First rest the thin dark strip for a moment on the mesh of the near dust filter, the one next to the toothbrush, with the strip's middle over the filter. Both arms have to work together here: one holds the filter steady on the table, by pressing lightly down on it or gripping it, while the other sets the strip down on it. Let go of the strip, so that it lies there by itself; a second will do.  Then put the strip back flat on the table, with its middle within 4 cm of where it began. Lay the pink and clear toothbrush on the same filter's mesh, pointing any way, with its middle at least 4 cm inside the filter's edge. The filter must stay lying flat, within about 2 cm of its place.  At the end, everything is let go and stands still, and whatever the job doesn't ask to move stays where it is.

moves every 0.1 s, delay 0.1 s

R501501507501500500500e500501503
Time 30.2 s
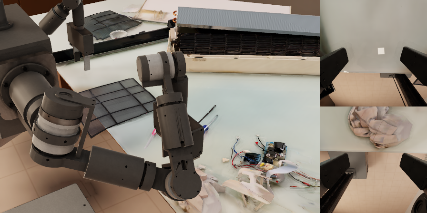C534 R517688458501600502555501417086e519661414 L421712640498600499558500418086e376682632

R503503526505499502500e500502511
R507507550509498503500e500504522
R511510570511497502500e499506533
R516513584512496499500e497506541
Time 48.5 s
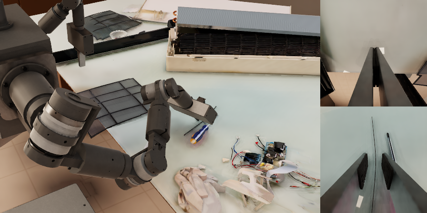C534 R544720554538576553581500442022e500679450 L420712640497600499558501419000e375681633

hold
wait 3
R500500500500501500495
R500500500500501500495
R500500500500500500493
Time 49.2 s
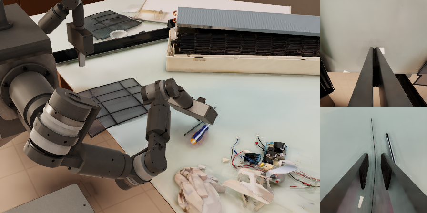C534 R544720554538576553581501441018e500679450 L420712640497600499558501419000e375681633

R500500500500500500493
R500500500500501500494
R500500500500501500495
R500500500500500500495
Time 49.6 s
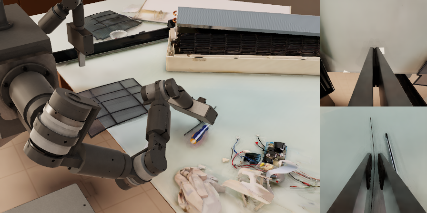C534 R544720554538576553580500441008e500679450 L420712640497600499558501419000e375681633

R500500500500500500495
hold
hold
hold
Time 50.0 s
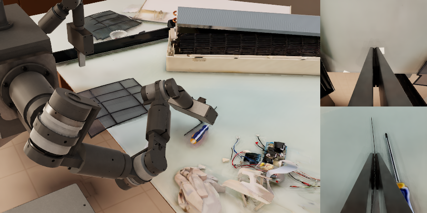C534 R544720554538576553580500441001e500679450 L420712640497600499558501419000e375681633

R501494500
R501488499
R500471499
R500456500
R500473501
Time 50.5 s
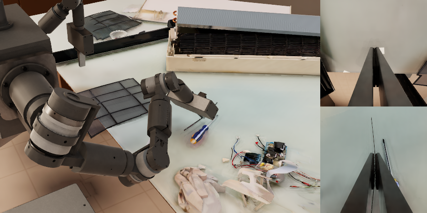C534 R545712553538576552580500440001e502677451 L420712640497600499558501419000e375681633

R500494501
hold
hold
hold
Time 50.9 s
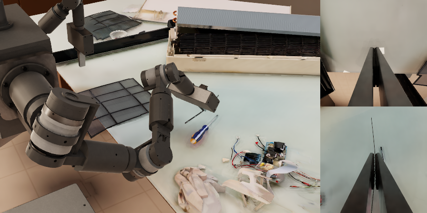C534 R545707553539576552580501440001e503674452 L420712640497600499558501419000e375681633

R506501496500504501500e500499502
R523504486498517504500e498494511
R536507474495530506500e496489522
R535507466495535506500e495486525
R526505467496532505500e495487522
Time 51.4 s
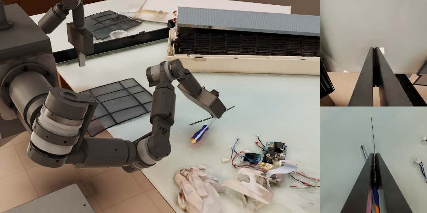C534 R556710545547581535557502418001e502672457 L420712640497600499558501419000e375681633

R515502478497521503500e496490515
R504499492499508501500e498496506
hold
hold
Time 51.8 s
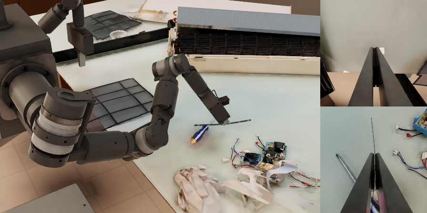C534 R562711537551584519533501406001e501668463 L420712640497600499558501419000e375681633

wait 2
R500503500
R500505500
R500505500
R500505500
R500504500
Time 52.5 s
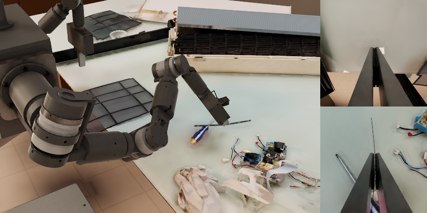C534 R562712537551584519533501406001e500669463 L420712640497600499558501419000e375681633

R500503500
R500503500
R500503500
R500503500
